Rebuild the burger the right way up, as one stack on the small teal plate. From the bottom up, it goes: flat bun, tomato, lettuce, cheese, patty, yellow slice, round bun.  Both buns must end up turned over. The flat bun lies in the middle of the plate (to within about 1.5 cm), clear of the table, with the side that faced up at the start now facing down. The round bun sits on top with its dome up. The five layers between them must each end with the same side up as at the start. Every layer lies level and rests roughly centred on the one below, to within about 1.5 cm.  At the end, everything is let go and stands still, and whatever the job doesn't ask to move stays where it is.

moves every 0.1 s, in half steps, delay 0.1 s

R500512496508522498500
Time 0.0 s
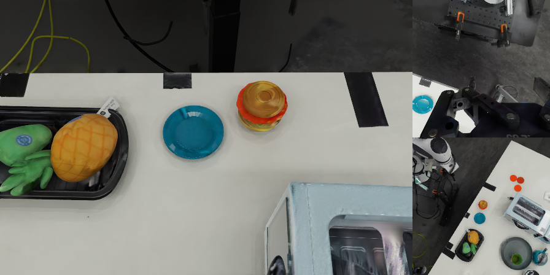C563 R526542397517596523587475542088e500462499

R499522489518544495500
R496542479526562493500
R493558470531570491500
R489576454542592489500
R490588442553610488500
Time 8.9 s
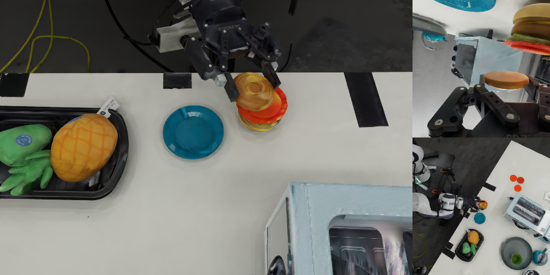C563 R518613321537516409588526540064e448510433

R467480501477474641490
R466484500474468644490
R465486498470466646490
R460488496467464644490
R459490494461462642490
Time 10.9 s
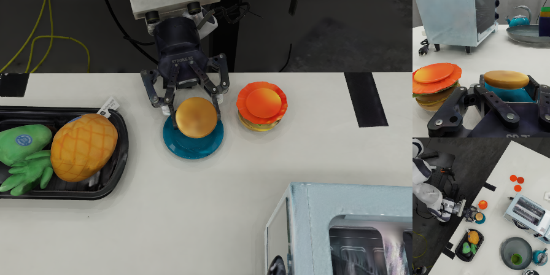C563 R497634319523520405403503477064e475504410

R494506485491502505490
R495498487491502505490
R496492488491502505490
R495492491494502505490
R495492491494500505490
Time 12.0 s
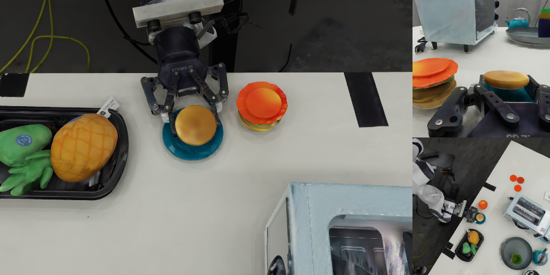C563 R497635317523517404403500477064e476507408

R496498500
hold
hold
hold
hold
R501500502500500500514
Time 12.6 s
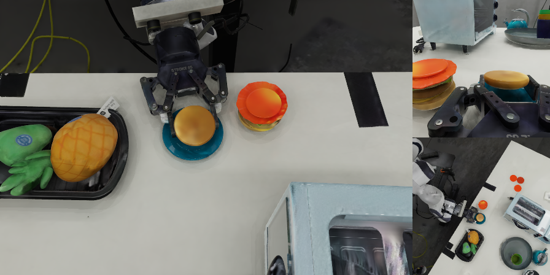C563 R496634317522517404403500478064e476507408

R501500502500500500512
R501500502500500500512
hold
hold
hold
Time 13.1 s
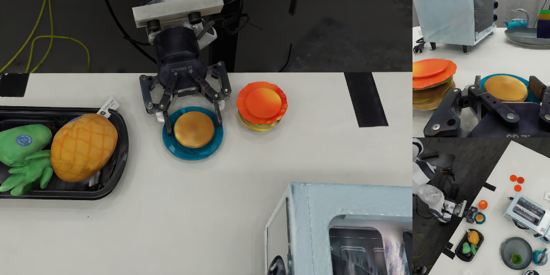C563 R496634317522516404403500478076e476506408

R501492502
R501482502
R504466503501496497500
R504452503503492496500
R512442505506474490500
R519438510512456485500
R520444517524436481512
R515454515534426482512
R514464513542420489509
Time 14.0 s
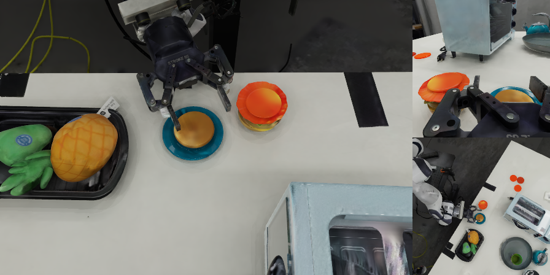C563 R501626318544516412410508456082e476502411

R515474508547418496500
R520484508551420507500
R523494506554422517500
R527500504554424530500
R526500502554428539500
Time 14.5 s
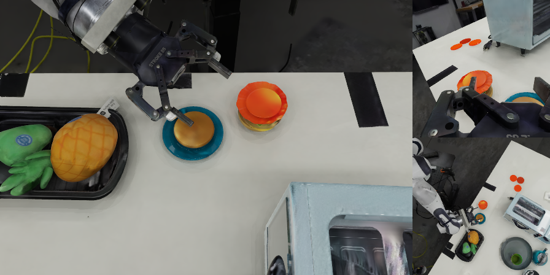C563 R505621322582532452444526421088e479498411

R524498503549432551500
R522496502544436558500
R518496504536442569500
R515494503530446575500
R515494503518452581500
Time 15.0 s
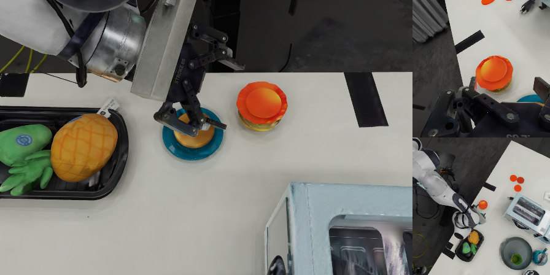C563 R513621325577563502472537411088e493498406

R512494498505456588500
R512496496488462590500
R514494497477466589500
R515494503466470581500
R515494508457472574500
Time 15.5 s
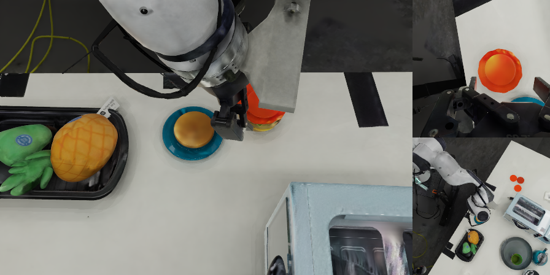C563 R519624325528594519484524404088e515492408

R512496510459478555500
R508498511463484542500
R502500508474490525500
R493500499482496514500
R489494492488500506500
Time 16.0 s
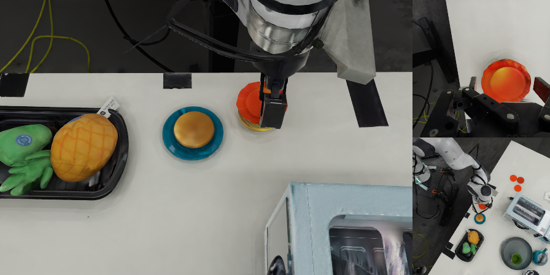C563 R524629329502600505492505400088e528486414

R487490484489500506500
R492486480488500504500
R495484478488500504500
R496484479488500504500
R498484479490500503500
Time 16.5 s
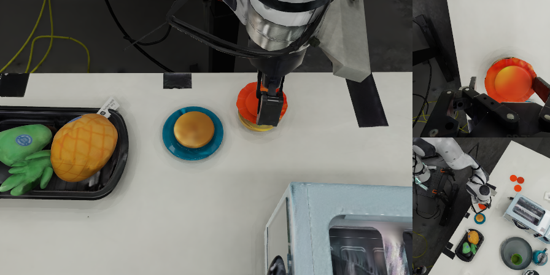C563 R523630330502600504492504400088e528486414

R498484479490500503500
R498482479490500503500
R500484482493500504500
R502486490
R503488496
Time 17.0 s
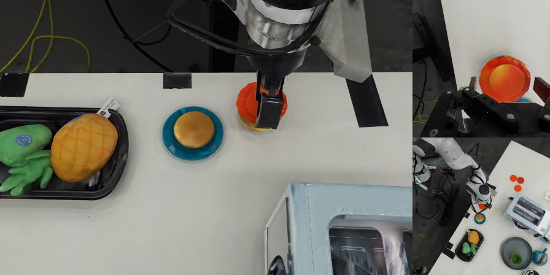C563 R522629327500600501492501400088e528486414

R502492499
R501496502
R500500504
R500502504
R499502503
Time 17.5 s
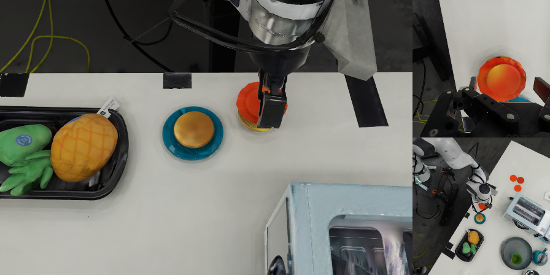C563 R522628327500600500492500400088e528486415

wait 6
R500508500
R498514501
R497518499
R497522499
R496520497
R497520495
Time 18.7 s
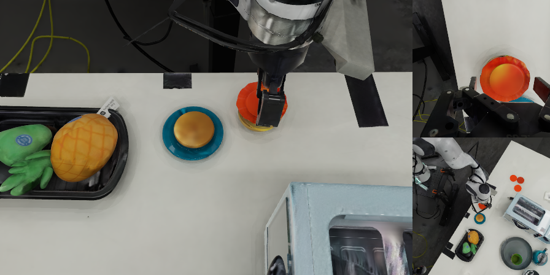C563 R522629328499600501491501400088e529486415

R499518494
R498516492
R500514491
R500512491
R501512493
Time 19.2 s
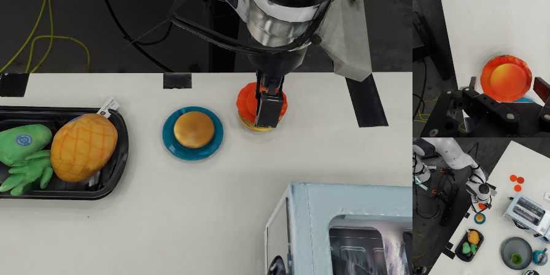C563 R522630328499600501491501400088e529486414

R501510493
R503506492
R504502491
R505500493
R504498495
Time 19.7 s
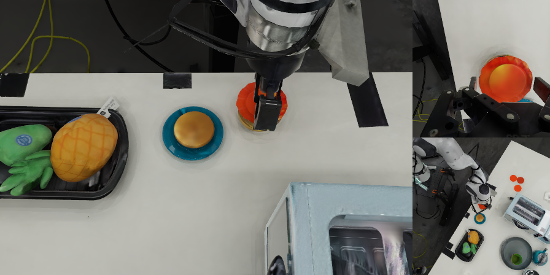C563 R521631327499600500491500400088e529487413

hold
hold
hold
R500500504
R500500504
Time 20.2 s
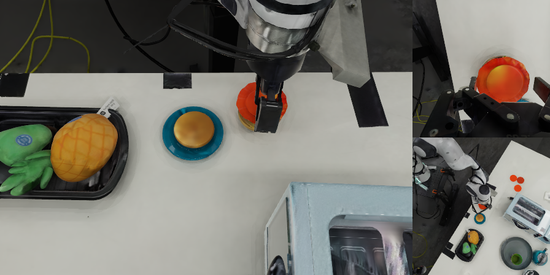C563 R522631327500600500492500400088e529487413

R500500504
R500500504
R500500504
R500500504
R500500504
R500500504
R500500504
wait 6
R500498500500500500482
R500498500500500500482
R500498500500500500485
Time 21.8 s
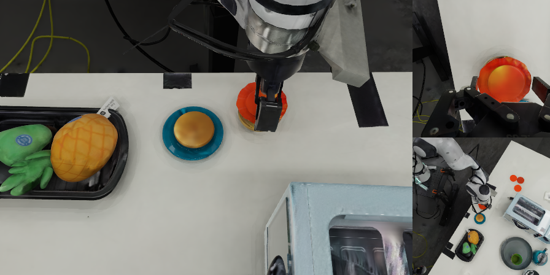C563 R522631327500600500492500400077e529487413

R500498500500500500492
R500498500500500500492
R500498500500500500492
R500494500
R500488500
R492478497
R487470496
R458464488500500500460
R430462482
R390478472
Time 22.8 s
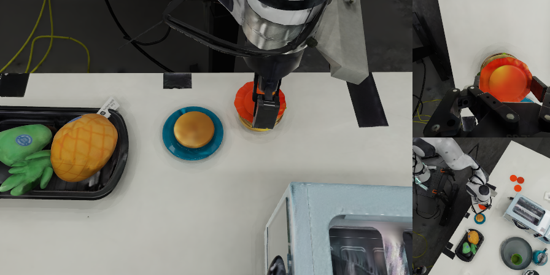C563 R520629326500600500491500400077e527487414

R361494462
R371520461
R393544463
R436558468
R470564473
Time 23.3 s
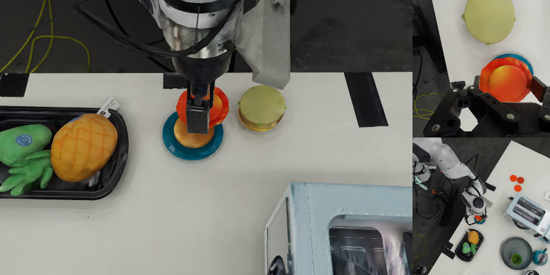C563 R497628323501600500491500400077e519488411

R496554475
R503542476
R502530474
R499522476
R495514478
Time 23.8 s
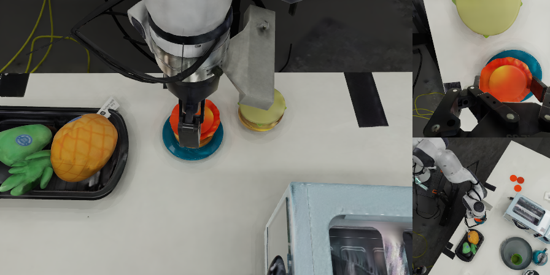C563 R496636323501600503491503400077e519493407

R495512478494500501490
R495510478494500501490
R495508478494498501490
R494508480495498503490
R494508480495498503490
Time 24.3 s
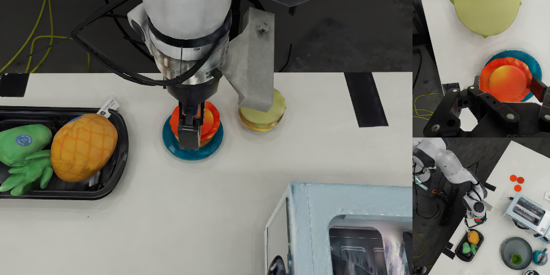C563 R496636322501600502492502400077e518494406

R495510482
R498508488
R498506492
hold
hold
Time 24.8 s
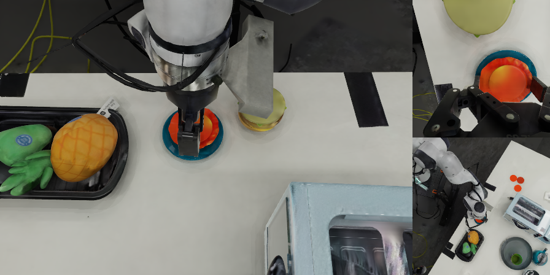C563 R495638320500600500492500400077e518496405

R499496503
R499496503
R500496504
R500496504
R500496504
R500496504
R500496504
R500496504
R500496504
R500496504
R500496504
R500496504
R500498504
R500498504
R500500504
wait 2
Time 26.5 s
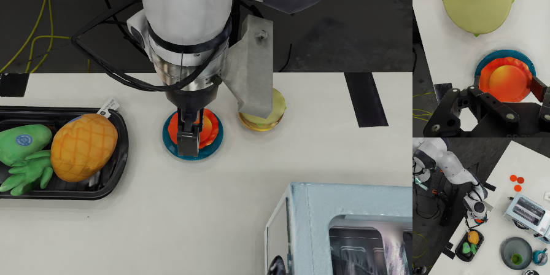C563 R495638320500600500492500400077e518496405

hold
hold
hold
R500500500500500500514
R500500500500500500510
R500500500500500500510
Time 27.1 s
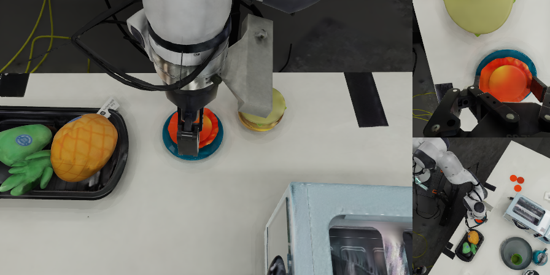C563 R495638320500600500492500400080e518496405

R500500500500500500505
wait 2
R502494499
R502486499
R507468501
R513454504
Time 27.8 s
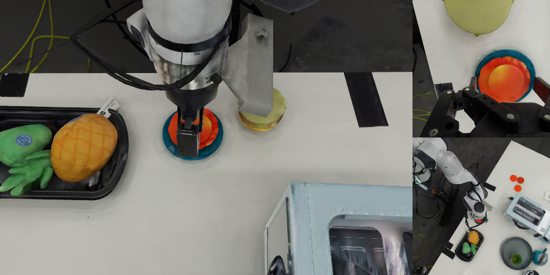C563 R495636319500600500492500400087e519494406

R532446513502484499500
R550446521503470501500
R578454534503444501500
R603464541504424500500
R610480542504418500500
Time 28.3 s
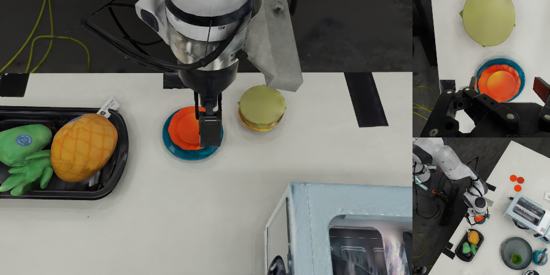C563 R502629320500600499510499401087e520489410

R604494540503418501500
R580506533501436502500
R558516524499450503500
R534524514498470501500
R519528506498484501500
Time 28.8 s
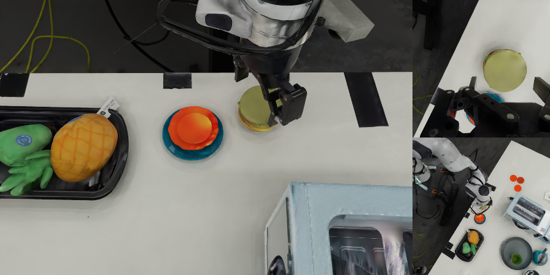C563 R521628327501600501553501415087e523485414

R506526499498492501500
R499524494
R497522490
R497520490
R496518488
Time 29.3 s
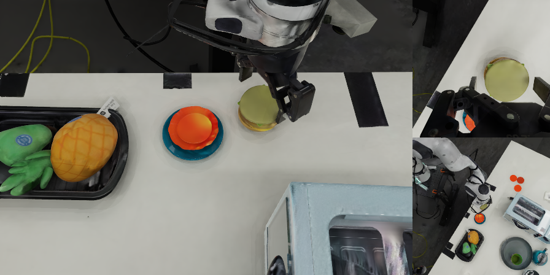C563 R522630328501600501556501417087e524485414

R498516488
R498516488
R498516488
R499514489
R500512491
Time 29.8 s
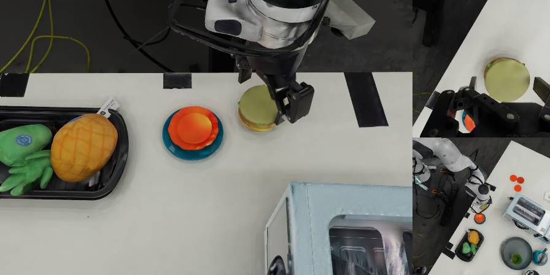C563 R522631328500600501556500417087e524486413

R500506491
R503502492
R502498495
R501498497
hold
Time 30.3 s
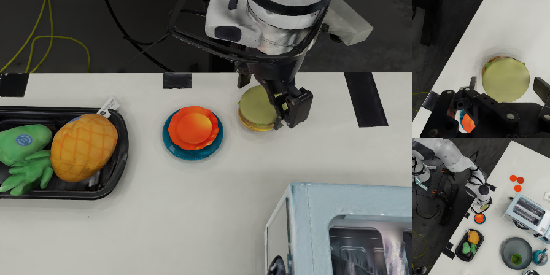C563 R522632327500600500557500418087e524487412

hold
hold
hold
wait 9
R501498502500500500475
R501498502500500500475
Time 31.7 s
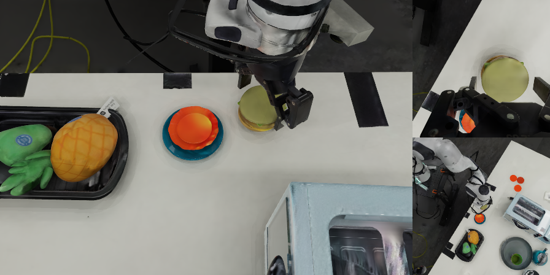C563 R522632327500600500556500417084e524487412

R501498502500500500478
R501498502500500500487
R499500503500500500493
R499500503500500500493
R499494503500500500493
R499490503
R494480501
R486470498
R460464492500500500460
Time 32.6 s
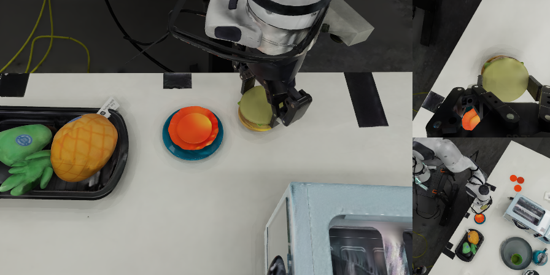C563 R522632327500600500556500417069e524487412

R435460484
R395470471
R367482461
R371502461
R389520461
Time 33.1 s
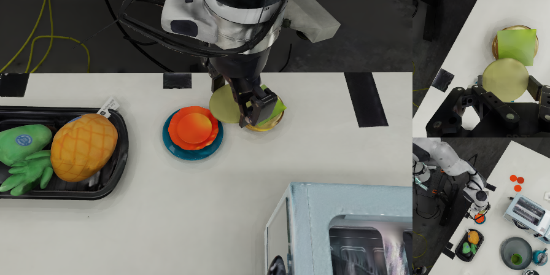C563 R507627324500600500555500416069e519486413

R429536467
R462546470
R487544475
R500536478
R501526479
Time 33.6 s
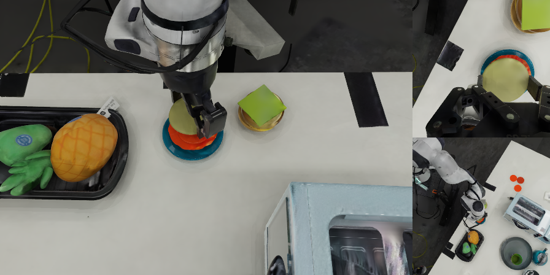C563 R494632322500600501555501416069e514490409

R501518479
R500510478
R501506479
R501504479
R500504482
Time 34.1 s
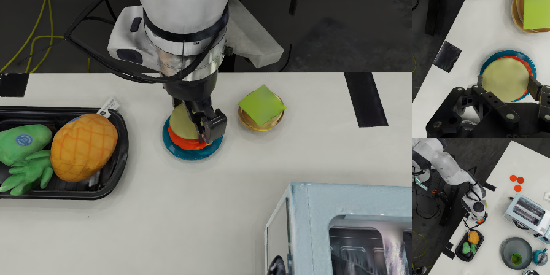C563 R494634322500600502555501416069e514492407

R500504482
R499506485
R498506488
R497504490
R497502495
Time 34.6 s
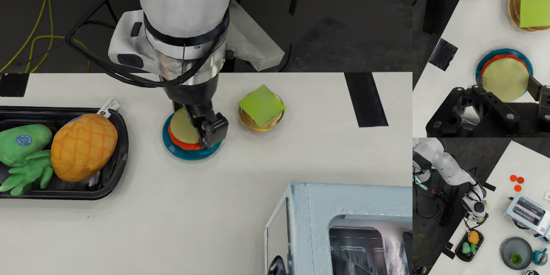C563 R495635320500600501556500417069e514493407

hold
hold
hold
hold
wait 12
R501498502500500500519
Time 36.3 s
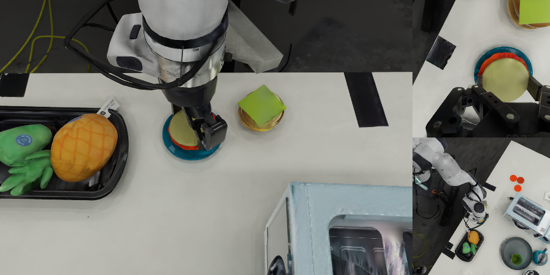C563 R494635319500600500556500417069e513494406

R501498502500500500519
R501498502500500500519
R501498502500500500512
hold
hold
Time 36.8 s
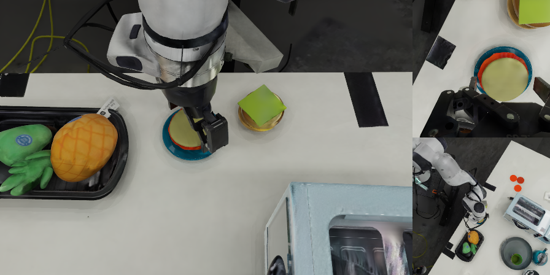C563 R494635319500600500556500417088e513494406

hold
R500500504
hold
hold
hold
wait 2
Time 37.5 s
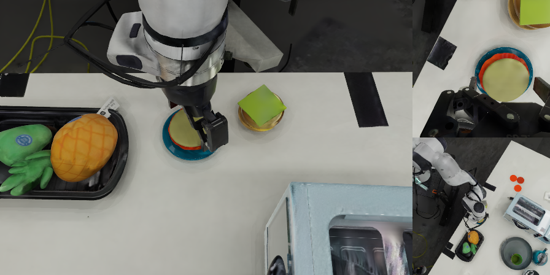C563 R494635319500600500556500417088e514493407

hold
R502494499
R502488499
R510476502501504502500
R519464506501508502500
R539462514503524501500
R554464521503540501500
R580472533504566500500
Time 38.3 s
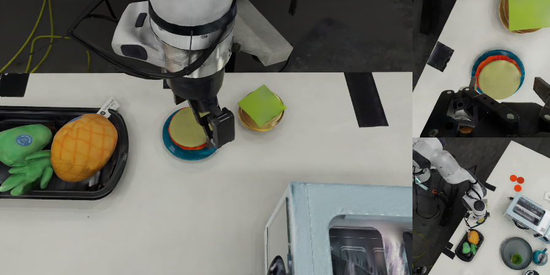C563 R498631319501600498552498415088e515491409

R600480540505586502500
R603492541505588502500
R596500538505584502500
R572510530504568503500
R548516522502554504500
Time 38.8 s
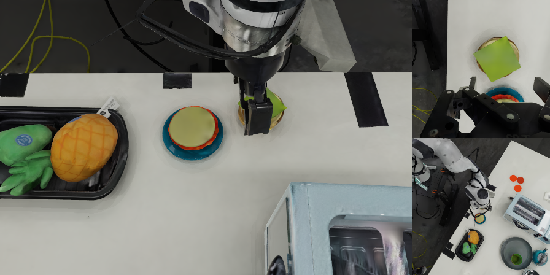C563 R517629325502600500509499400088e526487413

R523520513502534504500
R507524505500522504500
R496522497500512504500
R494522492500508504500
R494520488497506504500
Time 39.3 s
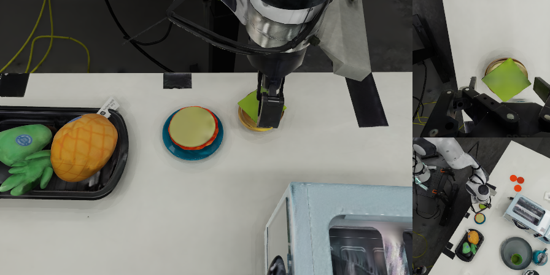C563 R523631329502600501492501400088e530487414

R494516488497506504500
R495514487497506504500
R496512488499504503500
R496512488
R496512488
R496510488
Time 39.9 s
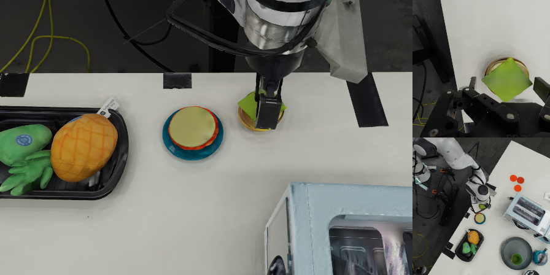C563 R522632328502600500491500400088e530488413

R498508488
R499504489
R500502491
R500500496
hold
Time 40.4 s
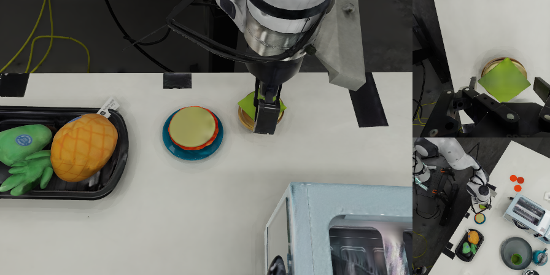C563 R522633327500600500490500401088e531489413

hold
R500498504
R502498504
R502498504
R502498504
R502498504
R502498504
R502498504
R502498504
R500498504
R500498504
R500498504
R500498504
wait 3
R501498502500500500481
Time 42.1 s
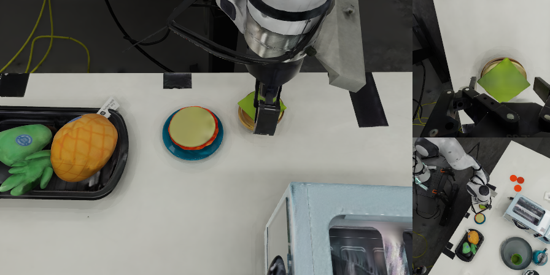C563 R522634327500600500490500401088e531489412

R501498502500500500481
R501498502500500500484
R501498502500500500491
R499500503500500500491
R499500503500500500491
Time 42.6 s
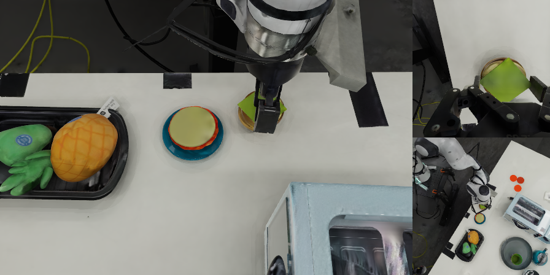C563 R522633327500600500490500401077e531489413

R498494501
R498488501
R489476497
R478468496
R438466485
R403468474
R374486466
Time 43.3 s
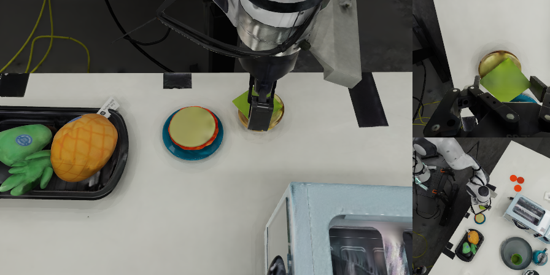C563 R518630326500600500488500401077e529488413

R359502459
R382520460
R413538462
R454548468
R482552471
